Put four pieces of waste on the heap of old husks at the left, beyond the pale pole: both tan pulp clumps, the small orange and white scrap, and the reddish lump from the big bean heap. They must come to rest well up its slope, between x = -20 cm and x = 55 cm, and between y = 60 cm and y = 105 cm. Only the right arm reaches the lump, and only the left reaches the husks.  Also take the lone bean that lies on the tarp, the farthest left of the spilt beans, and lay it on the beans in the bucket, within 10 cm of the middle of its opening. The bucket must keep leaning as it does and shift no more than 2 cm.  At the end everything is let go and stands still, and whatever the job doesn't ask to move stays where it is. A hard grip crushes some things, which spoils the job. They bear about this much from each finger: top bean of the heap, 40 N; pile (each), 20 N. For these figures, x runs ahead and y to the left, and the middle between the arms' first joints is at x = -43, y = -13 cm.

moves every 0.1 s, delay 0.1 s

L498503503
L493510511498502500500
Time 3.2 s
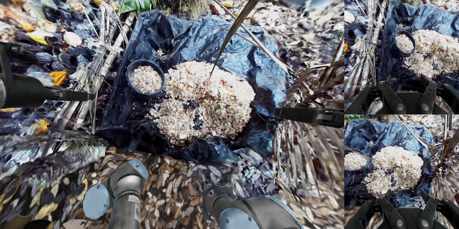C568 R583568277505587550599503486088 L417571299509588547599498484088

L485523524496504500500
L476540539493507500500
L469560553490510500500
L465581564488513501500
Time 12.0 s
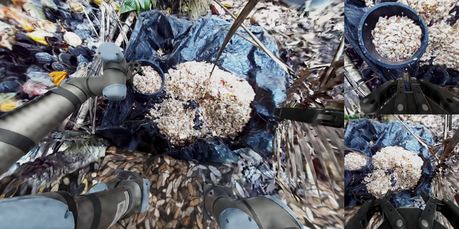C568 R583568277505587550599503486088 L427628353477594525564534432012

L505490509
L503494505
L501496502
L501497502
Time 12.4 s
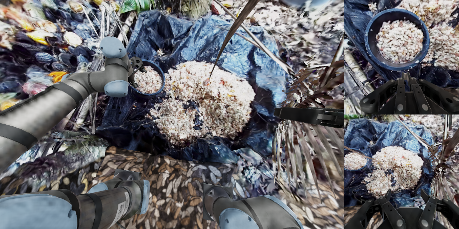C568 R583568277505587550599503486088 L428626355475593527563537432012

L500498501
hold
hold
hold
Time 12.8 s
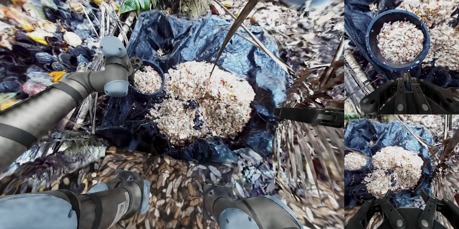C568 R583568277505587550599503486088 L428625356475593528563537432012

hold
L500502511
L502509538
L504521573
L506536601
L508546612
L507546598
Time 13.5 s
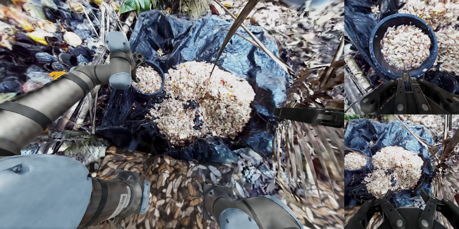C568 R583568277505587550599503486088 L429628370475593528563537432012

L506536569
L504525542
L502515521
L501508510
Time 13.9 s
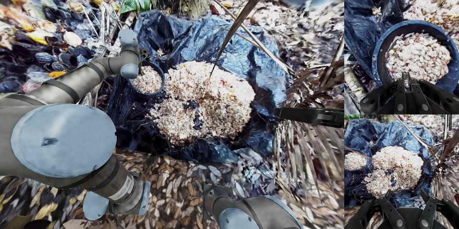C568 R583568277505587550599503486088 L430637390475593528563537432012

L501505504
L500503502
L500502500
hold
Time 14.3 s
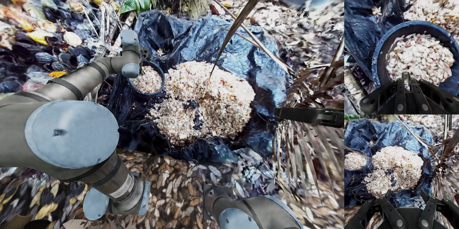C568 R583568277505587550599503486088 L430638391475593528563537432012

hold
hold
hold
L500500499500500501514
L500500499500500501514
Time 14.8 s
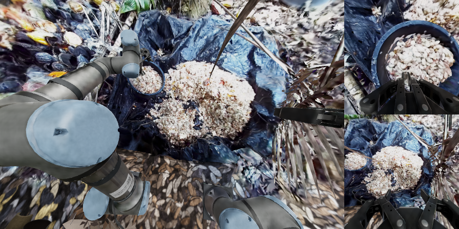C568 R583568277505587550599503486088 L430639391475593528563537432012

L503490496500500500514
L505480493500499500514
L503466480500495499505
L501455468500490498500
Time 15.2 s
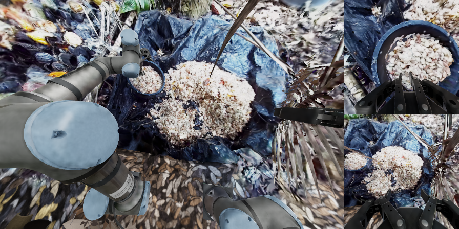C568 R583568277505587550599503486088 L431637390475593527563537432026

L495449454501484497500
L490448442501480496500
L486448435501476496500
L483449432501474495500
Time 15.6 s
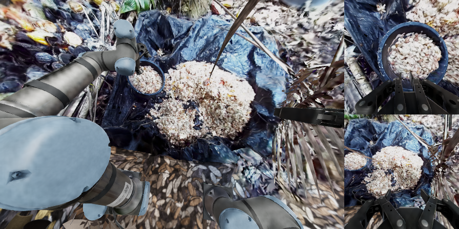C568 R583568277505587550599503486088 L431627383474593525569536438026

L481450430501473495500
L481451430501473495500
L482455436501476495500
L484459441501478496500
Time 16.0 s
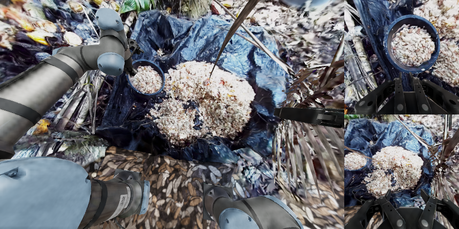C568 R583568277505587550599503486088 L426614364473594519584533457026

L487466453501482497500
L490473462500485497500
L493482475500490498500
L496489484500494499500
